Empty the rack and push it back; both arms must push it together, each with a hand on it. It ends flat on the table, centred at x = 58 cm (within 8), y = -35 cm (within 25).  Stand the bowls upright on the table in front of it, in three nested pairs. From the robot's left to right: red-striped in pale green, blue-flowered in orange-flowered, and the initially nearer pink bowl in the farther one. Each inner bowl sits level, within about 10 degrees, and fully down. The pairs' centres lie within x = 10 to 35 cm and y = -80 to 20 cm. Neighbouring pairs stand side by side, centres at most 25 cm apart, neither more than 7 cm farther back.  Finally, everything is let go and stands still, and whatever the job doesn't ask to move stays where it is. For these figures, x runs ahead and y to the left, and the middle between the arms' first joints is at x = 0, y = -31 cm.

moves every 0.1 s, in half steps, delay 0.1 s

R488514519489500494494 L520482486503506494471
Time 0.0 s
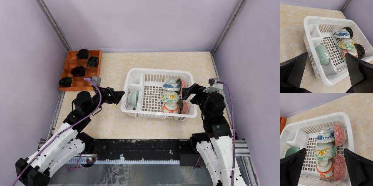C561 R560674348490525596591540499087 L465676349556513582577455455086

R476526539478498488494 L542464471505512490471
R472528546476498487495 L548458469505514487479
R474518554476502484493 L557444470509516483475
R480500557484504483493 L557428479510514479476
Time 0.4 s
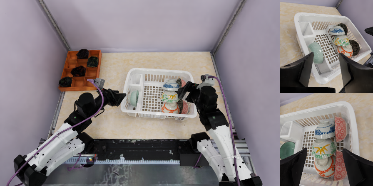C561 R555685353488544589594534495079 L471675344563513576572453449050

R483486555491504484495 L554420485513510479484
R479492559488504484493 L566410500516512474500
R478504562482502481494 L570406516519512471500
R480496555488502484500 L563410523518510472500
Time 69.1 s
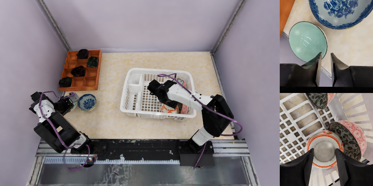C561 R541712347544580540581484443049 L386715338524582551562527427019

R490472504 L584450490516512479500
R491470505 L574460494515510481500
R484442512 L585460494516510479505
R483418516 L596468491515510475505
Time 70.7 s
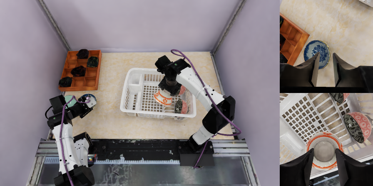C561 R533689355514595529578508438049 L426696337549553569557541428029

R456464497482496536490 L559480507509500480500
R452458502482496542490 L563474509513498482500
R449454501482496545490 L558470514513494482500
R455456502485496539490 L545476515512492486500
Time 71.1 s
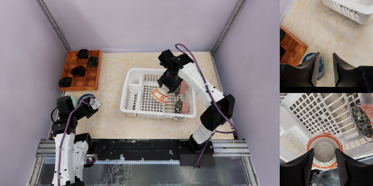C561 R528686357498598522576516437049 L438693336559544568554540426029

R449454504485496542490 L550468518516492485500
R443454501482496548490 L549464525517486484500
R449456501485496542490 L539470524517488486500
R443452504485496548490 L547462524520488484500
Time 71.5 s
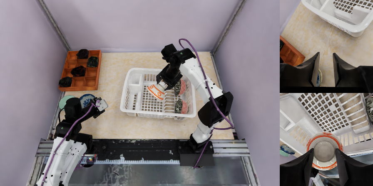C561 R523683360483597516571523434049 L450691335567537565551541424029

R440450504484498551490 L546456534523484481500
R445450503487496545490 L542460527520486484500
R440448507486498549490 L552456528522490482500
R433444511486498552490 L551454534523486481500
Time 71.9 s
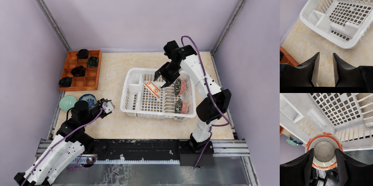C561 R518681362469594510567530432049 L458688336569529567552544427029

R440446507487498548490 L543458531522488482500
R436446511486500552490 L554456528523492481500
R432442515486502558490 L557446531525490477500
R439442514489502552490 L547448530523490478500
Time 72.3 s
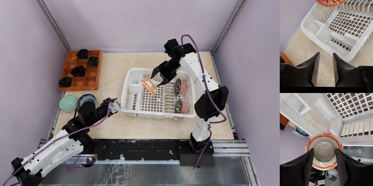C561 R513679364454589504561535429049 L467686338570521568554547430029

R436440519490502553490 L556450524523494478500
R436438517491502552490 L547446527523492475500
R436438517491500552490 L549444525523494475500
R447442511493500545490 L536446518520494478500
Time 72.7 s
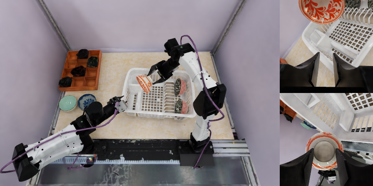C561 R507677367441581502554540426049 L477684340572513568555549432029

R454452510492498541490 L526452519519494479500
R460456507492498538490 L521456519519494482500
R463462505492498538490 L522454518519496482500
R466466502492498535490 L522462515516496485500
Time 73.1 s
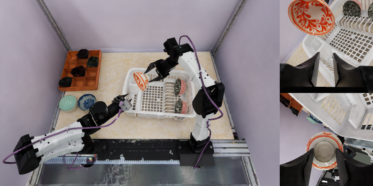C561 R504675369434575501549544425049 L482683343573508568557549434029

R468468498491498534490 L518466510515498486500
R470466498492498532490 L515464510515498486500
R470464498492498532490 L514464512513498488500
R473464498492498532490 L515468510513498490500
